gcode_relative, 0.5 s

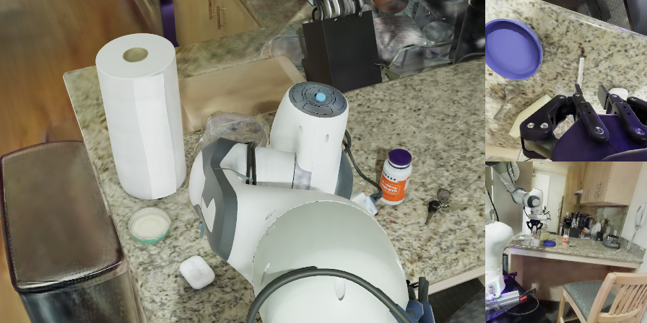R 402 195 98, 10 16 -98, -85 53 0, 30. Camera -206 -4 907, 66 27 -70, 38 -93 0

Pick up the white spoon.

G91 G1 X-4.9 Y-7.1 Z-61.0 A-3.5 B2.3 C0.0 S30.1
